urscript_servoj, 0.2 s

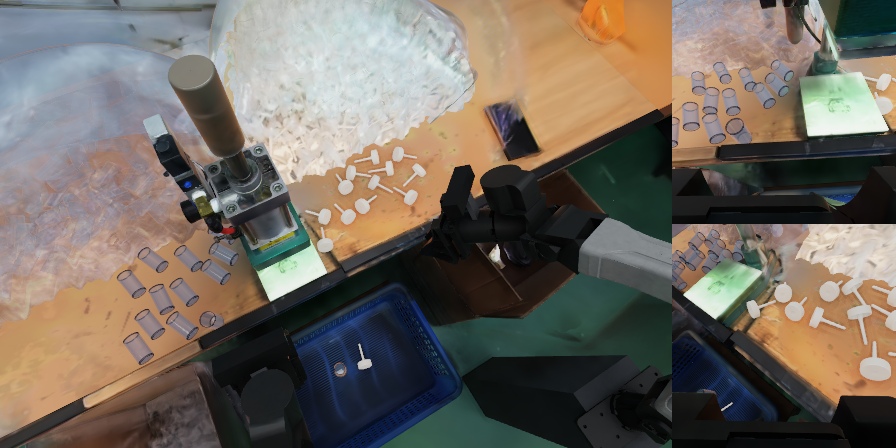R joints 13 107 72 -12 -25 -7, 431 -135 69, 51 56 -66, 58 -79 -22, 34. L joints -16 87 52 -4 -13 -4, 396 226 98, 80 0 -60, -6 -100 -8, 49. Camera 336 126 716, 32 -18 -93, -48 -88 0
servoj([0.2253, 1.8669, 1.2555, -0.2012, -0.4440, -0.1277]) # right
rq_move(137) # right
servoj([-0.2843, 1.5159, 0.9125, -0.0658, -0.2240, -0.0736]) # left
rq_move(87) # left

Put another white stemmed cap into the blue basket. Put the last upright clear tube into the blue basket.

servoj([0.2636, 1.9468, 1.3699, -0.2217, -0.4881, -0.1158]) # right
rq_move(135) # right
servoj([-0.2175, 1.5436, 0.9704, -0.0664, -0.1637, -0.0420]) # left
rq_move(89) # left
